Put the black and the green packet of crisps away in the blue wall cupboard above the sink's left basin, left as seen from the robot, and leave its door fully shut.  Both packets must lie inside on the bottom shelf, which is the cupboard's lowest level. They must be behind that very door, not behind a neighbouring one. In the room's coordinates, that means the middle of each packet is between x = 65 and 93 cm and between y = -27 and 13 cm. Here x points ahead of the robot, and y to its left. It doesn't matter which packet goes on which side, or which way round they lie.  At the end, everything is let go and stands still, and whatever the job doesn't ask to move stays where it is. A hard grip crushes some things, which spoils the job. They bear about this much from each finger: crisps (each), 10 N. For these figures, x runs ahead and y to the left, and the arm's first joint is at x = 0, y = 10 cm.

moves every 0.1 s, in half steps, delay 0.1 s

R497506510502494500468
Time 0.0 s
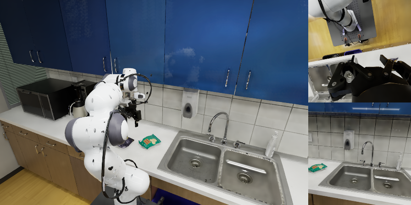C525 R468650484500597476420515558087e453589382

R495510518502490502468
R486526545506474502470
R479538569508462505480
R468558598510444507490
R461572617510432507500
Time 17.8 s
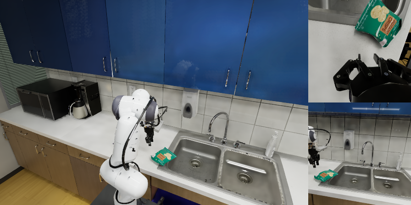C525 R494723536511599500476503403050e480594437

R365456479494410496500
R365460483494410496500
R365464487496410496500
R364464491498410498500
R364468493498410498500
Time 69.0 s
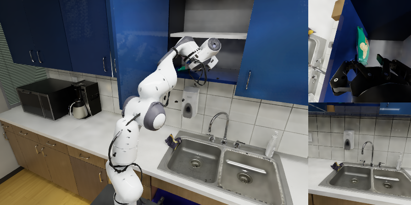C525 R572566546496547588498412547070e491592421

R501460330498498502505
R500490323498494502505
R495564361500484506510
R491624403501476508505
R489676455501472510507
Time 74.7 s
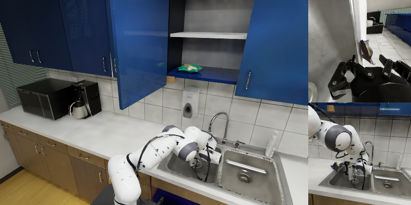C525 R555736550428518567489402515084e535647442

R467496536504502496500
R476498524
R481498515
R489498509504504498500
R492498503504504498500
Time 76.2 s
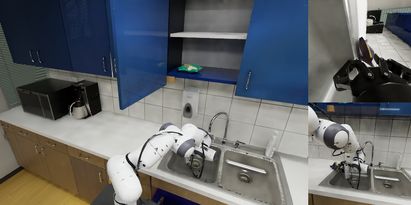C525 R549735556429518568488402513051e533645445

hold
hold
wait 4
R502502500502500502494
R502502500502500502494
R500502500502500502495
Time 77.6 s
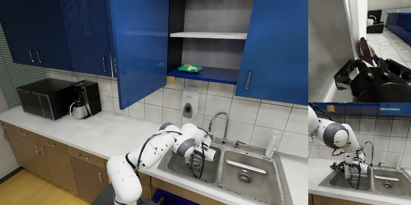C525 R549735556429518569487402513045e532645445

hold
hold
hold
hold
hold
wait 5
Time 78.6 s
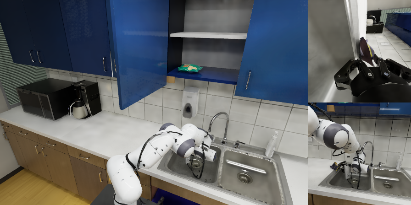C525 R549735556429517569488402512045e533645445

R500498502500500500495
R500500502498500500495
hold
hold
hold
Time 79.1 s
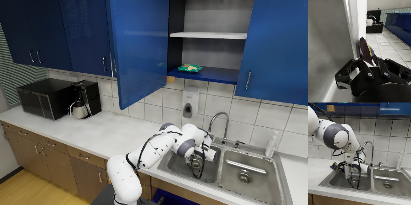C525 R549735556429517569488401512040e533646445

hold
hold
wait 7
R500494500
R500488500
R498472502
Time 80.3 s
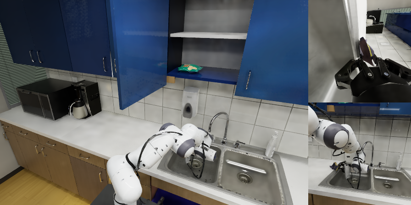C525 R549735556429517568488402513040e532645445

R498454502
R496430502
R494412498
R490410493
R487414489
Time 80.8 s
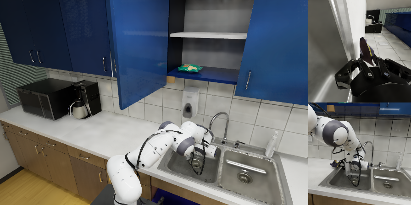C525 R550727558429518568488402512040e531642445

R485434485
R483452483
R485472481
R485484483
R487488483
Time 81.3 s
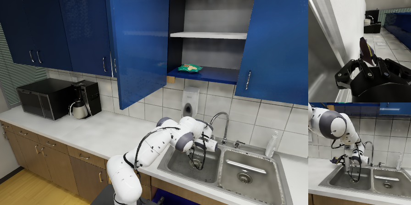C525 R550718559429519568486402513040e529635444

R489488485
R491486485
R491486487
R493486489
R495488492
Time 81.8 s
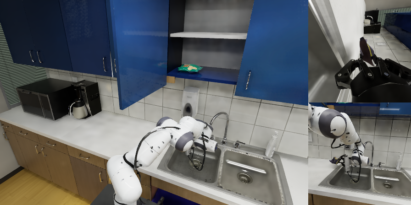C525 R549718558429519568487402514040e529634443

R496490496
R498496498
hold
hold
R502504502
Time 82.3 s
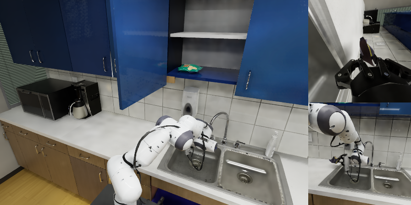C525 R548716557429518568488402514040e528632442

R502504502
R502502502
R502502502
R506494496
R511484493496502500500
R520456477490504497500
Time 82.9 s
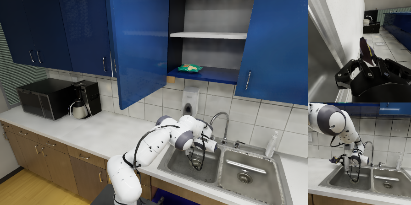C525 R548716557429518569488402513040e528631442

R529428464482506497500
R537390441474512496500
R538362421466516495500
R534346404464518495500
R526340394464520495500
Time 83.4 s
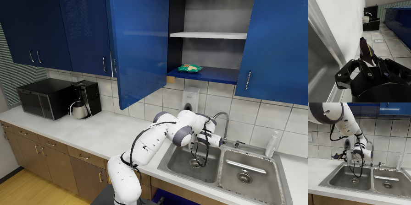C525 R556701551434524571487403520040e523621437

R519342387466524495500
R513348385468526496500
R509352382472526496500
R507354384474528496500
R503352384478528496500
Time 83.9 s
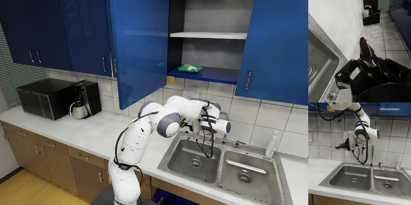C525 R564670533446536576487407536040e506599423

R503352386480530496500
R501350386482530497500
R501350388484532497500
R501350390488532497500
R501350390490534497500
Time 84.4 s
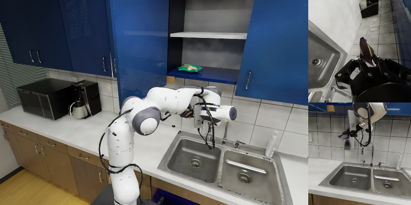C525 R567641514462543582491410543040e485589411

R502350392492534497500
R502350394494534498500
R504348398496534496500
R508346402496536496500
R513344409500536496500
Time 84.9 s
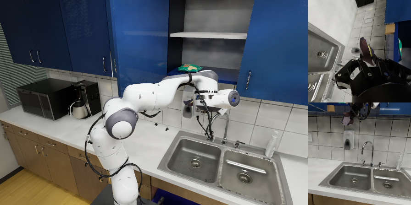C525 R569610495481544588496410544040e466586402

R521338413502538494500
R532332428504538494500
R545328439509540493500
R566332475513540493500
R584334505518540495500
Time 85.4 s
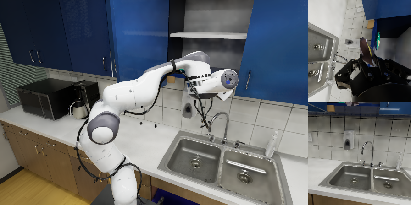C525 R570580480503539592499408539040e455587398

R593366541522532500500
R599398570524522504500
R588438575517514507500
R579462566513508507500
R561474545508506507500
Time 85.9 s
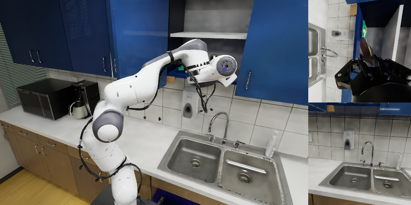C525 R580560485516527595502404527040e459586399

R544474527506506504500
R531474514504508504500
R523474512504508504500
R519476512502508504500
R519480512502506502500
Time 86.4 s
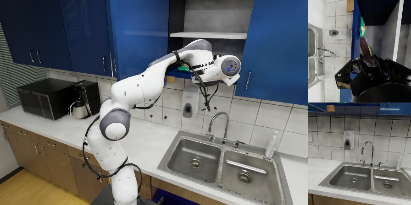C525 R584559489516525595503403525040e464586401

R517484511
R515494507
R512500503
R508502501
hold
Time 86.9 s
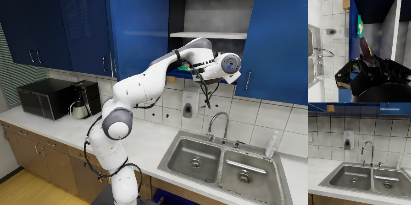C525 R587557490518524595505403524040e466586402

hold
R496502498
R496502498
R496502498
R496502498
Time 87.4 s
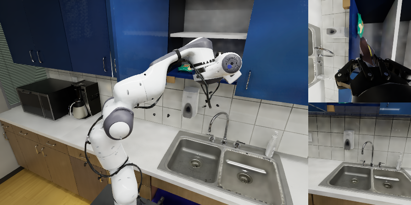C525 R587557490519525595504403524040e467586402

R496502498
R494502498
R500502506
R503502514
R515506539
R527508560498502502500
R543512588
R558512607494500502500
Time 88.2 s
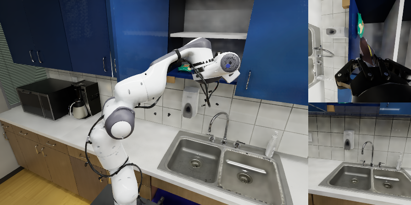C525 R588558495519526595505403525040e468586403

R565514613492500501500
R571514616492500501500
R574516612492500503500
R572516608490500503500
R566518599488500503500
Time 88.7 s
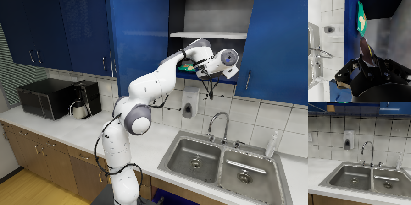C525 R596562515519532593506405531040e482588410

R563518593486500503500
R558520583486498503500
R553522572486498503500
R544524558486498503500
R533524545486496505500
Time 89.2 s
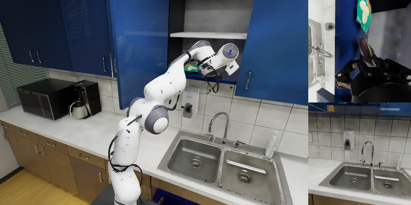C525 R604567530519541589508409541040e497594420

R522518528488496503500
R515512517492496503500
R510510507494496504500
R504510502496496504500
R502510500496496502530
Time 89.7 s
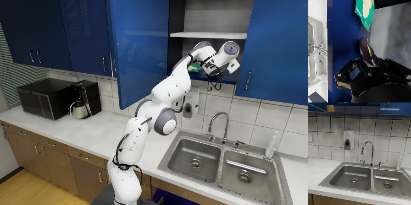C525 R608569535519546587509411545040e505599425

R500510498496494502530
R498512498496494502529
R498512498496496502519
R502510498496496502510
R502508496
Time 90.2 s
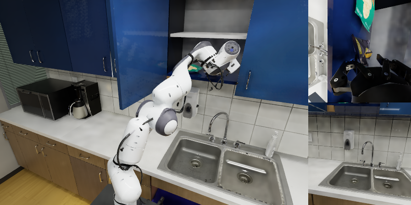C525 R608570535518547587509412546071e506600426

R502504498
hold
hold
hold
hold
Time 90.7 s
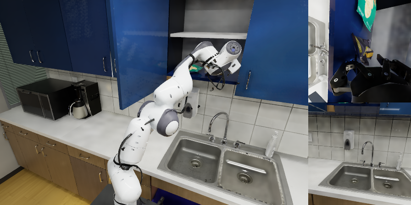C525 R608571535517548586509412547071e507601426

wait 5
R498498494
R497494488
R492484469
R488474453
R474456420
R460442395
R442436371
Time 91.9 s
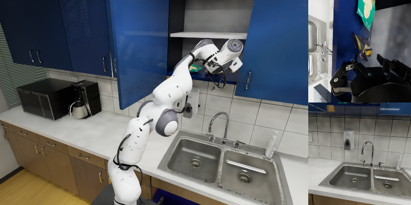C525 R608567529518548586509412548071e506599424

R427438358
R415446355
R407454356
R410466373
R417476387
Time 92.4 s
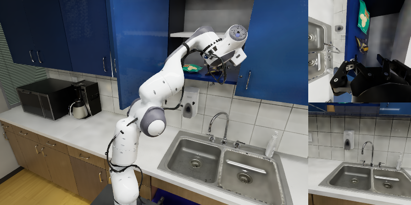C525 R597553504518549585510413548071e494591413

R434490419
R450500444504496498500
R468508473504494498500
R481512490504494498500
R488512499504494498500
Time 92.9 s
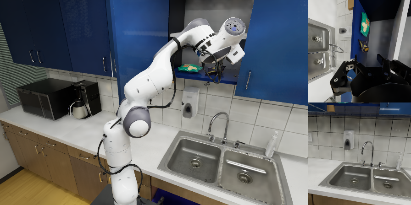C525 R588549490519549585511413548071e482587407

R492510501504494498500
R494506502504494496500
R492504501504494496500
R494502500504496496500
R496502498
